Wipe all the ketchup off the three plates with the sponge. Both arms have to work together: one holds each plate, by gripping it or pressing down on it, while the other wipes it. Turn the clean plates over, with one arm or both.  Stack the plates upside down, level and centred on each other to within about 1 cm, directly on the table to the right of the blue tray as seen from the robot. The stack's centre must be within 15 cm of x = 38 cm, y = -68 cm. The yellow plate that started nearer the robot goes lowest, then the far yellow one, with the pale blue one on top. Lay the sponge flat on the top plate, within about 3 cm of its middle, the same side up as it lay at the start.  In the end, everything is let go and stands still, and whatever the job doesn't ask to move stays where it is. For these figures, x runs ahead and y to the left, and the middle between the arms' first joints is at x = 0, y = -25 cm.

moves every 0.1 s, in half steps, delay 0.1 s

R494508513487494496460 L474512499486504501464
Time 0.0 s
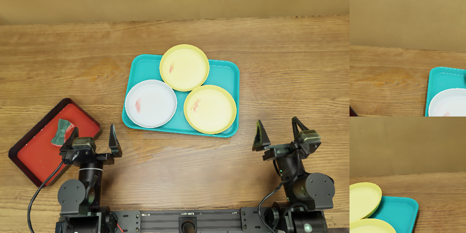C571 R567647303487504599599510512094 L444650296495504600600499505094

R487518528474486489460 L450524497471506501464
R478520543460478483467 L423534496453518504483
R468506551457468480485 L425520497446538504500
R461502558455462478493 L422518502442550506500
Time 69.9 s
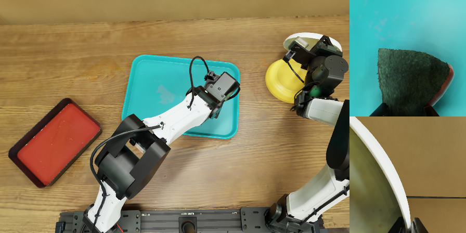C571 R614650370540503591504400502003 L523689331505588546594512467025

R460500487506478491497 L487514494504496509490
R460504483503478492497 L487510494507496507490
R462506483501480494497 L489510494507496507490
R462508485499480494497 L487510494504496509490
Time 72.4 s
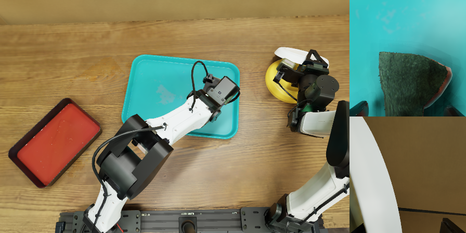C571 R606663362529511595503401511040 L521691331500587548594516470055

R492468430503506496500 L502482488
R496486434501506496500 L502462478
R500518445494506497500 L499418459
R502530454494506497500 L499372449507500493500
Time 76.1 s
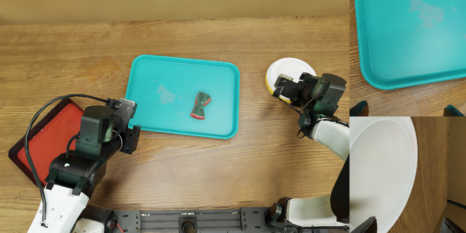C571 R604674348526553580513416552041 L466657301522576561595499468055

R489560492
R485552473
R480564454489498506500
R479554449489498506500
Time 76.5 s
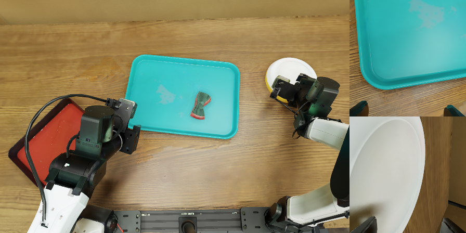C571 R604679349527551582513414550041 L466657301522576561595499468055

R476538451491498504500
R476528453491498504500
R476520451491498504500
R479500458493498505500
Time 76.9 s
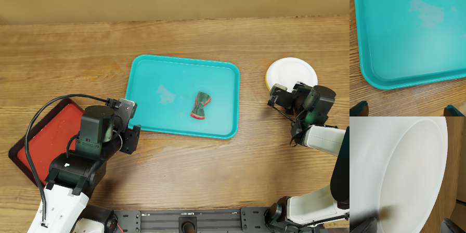C571 R603682343527553581513415551041 L466657301522576561595499468055

R480482462493498505500
R474446473497512518500
R469420482499528530500
R435424490504546543500
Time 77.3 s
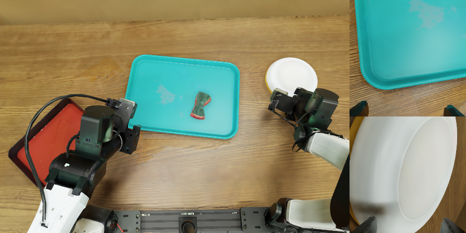C571 R601680337527560575519420557041 L466657301522576561595499468055

R401432498511558549500
R375468485508568556500
R374486477505578560500
R376482478509584561500
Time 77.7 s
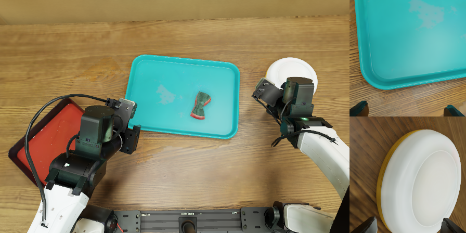C571 R582674334528570565547431555041 L466657301522576561595499468055

R375480483513588561500
R371492483511588561500
R367500480509588563500
R363500481509588563500
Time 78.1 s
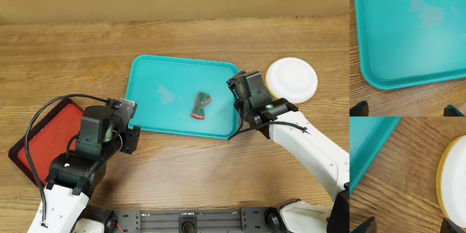C571 R560672329530580553578448534041 L466657301522576561595499468055

R359500483509588563500
R355502480509586565500
R354506476505584564500
R372510475501574559500
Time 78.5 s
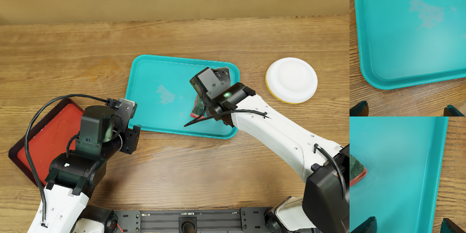C571 R537672326525587543596472500041 L466657301522576561595499468055

R389514476499564553500
R433514478496544534500
R465514481494528519500
R486514485494514509500
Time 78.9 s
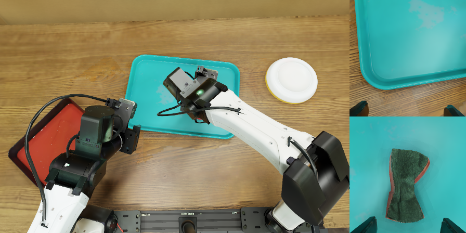C571 R522672323515590540596496473041 L466657301522576561595499468055

R490512486495508503500
R492514486494504501500
R494514487
R494510491
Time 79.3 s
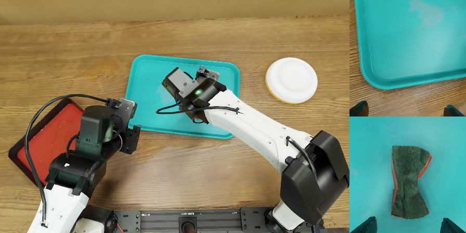C571 R521673323515591538595498468041 L466657301522576561595499468055

R495506493
R497502495
hold
hold
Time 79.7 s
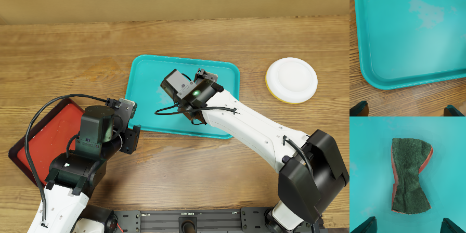C571 R520674321515592537595498467041 L466657301522576561595499468055

hold
hold
R501512506500498498517
R504524513500496498517
R508552524500494498508
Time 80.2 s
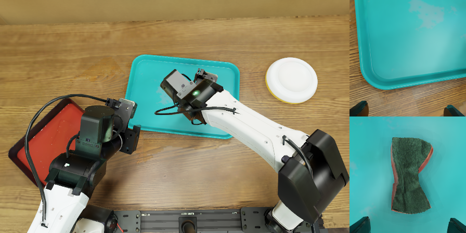C571 R520675322515592537595498468053 L466657301522576561595499468055

R514576533500492498500
R528594527495492493500
R537596523492494490500
R531580518493494493500
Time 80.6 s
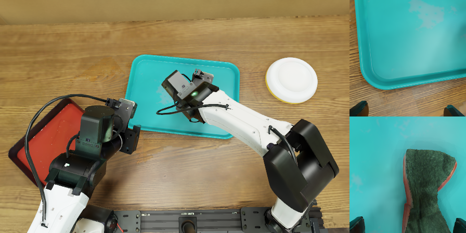C571 R519684328512591540595501470057 L466657301522576561595499468055

R526564515495496495500
R523550506495496495500
R522540504495498495500
R521530498495498495500
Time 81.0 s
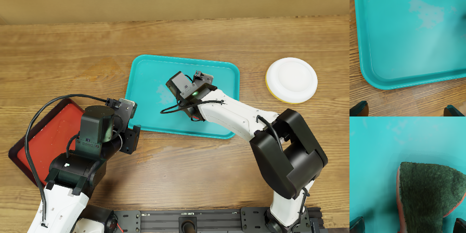C571 R520693331512591539596499471057 L466657301522576561595499468055

R519522497
R517518497
R517516497
R517516497
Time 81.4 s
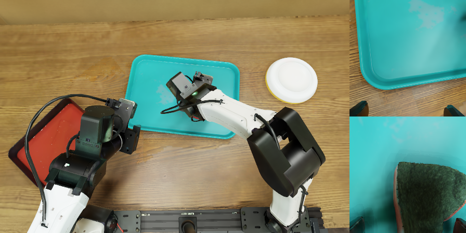C571 R520694331513591538596498472057 L466657301522576561595499468055

R517516497
R515514495
R511510496
R504504499
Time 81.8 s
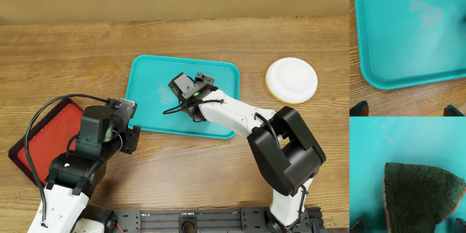C571 R522696331514592538596497472057 L466657301522576561595499468055

hold
hold
hold
R500500500500500500460
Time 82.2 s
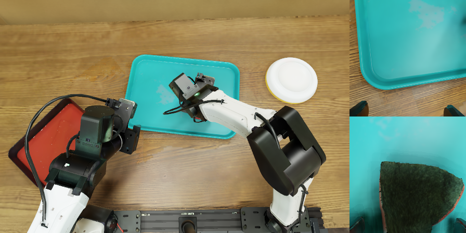C571 R523696331514592537596497472057 L466657301522576561595499468055

R500500500500500500460
R500500500500500500463
R500500500500500500472
R500500500500500500472
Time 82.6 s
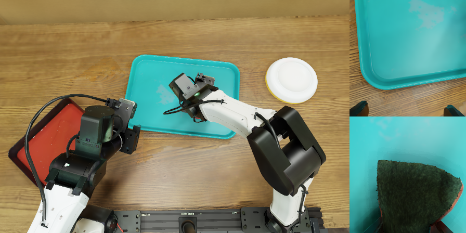C571 R523696331514592537596497472028 L466657301522576561595499468055

R500500500500500500472
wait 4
R500476500
R500454500
R517406509
R531362520505500505490
R575364546512500510490
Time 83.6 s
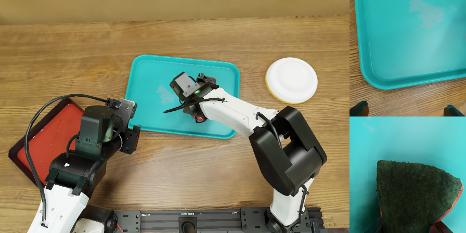C571 R526693328518593531596491473028 L466657301522576561595499468055

R611384569518498513490
R645426565513496506490
R658460549506492501490
R653474540502486500490
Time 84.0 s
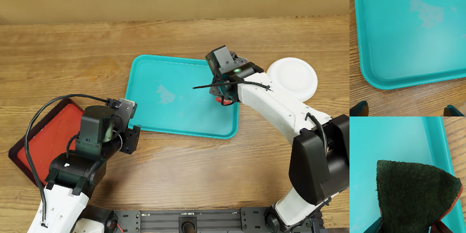C571 R548680339516592535594497467027 L466657301522576561595499468055

R649470543504484501490
R646464547506482501490
R643464550506482501490
R643462561508482501490
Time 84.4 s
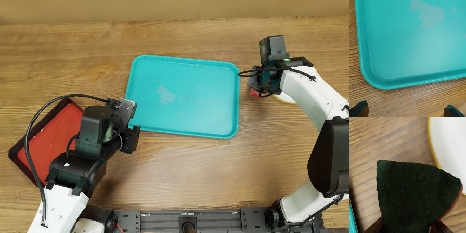C571 R577681344516593533594496466027 L466657301522576561595499468055

R644466569508482501490
R627494560506484501490
R609516550504484503490
R557530535504484503490
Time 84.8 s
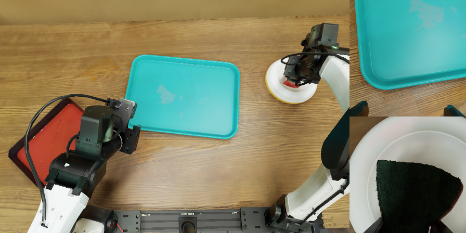C571 R604680352516593534594496467027 L466657301522576561595499468055

R517532530508486503490
R492518521508488501490
R484516511504492503490
R485514503499494504490
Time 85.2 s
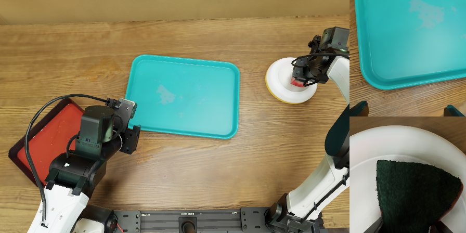C571 R612686356514592537595497470027 L466657301522576561595499468055

R485508503
R485500505
R485498505
R487498506
R487498506
R489498504
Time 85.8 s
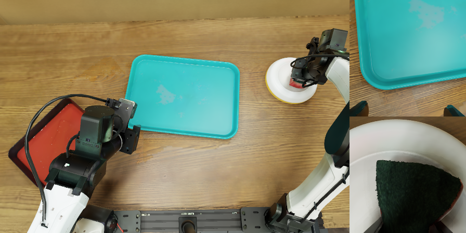C571 R611688355513592536596498471027 L466657301522576561595499468055

R489498504
R491498503
R493498503
hold
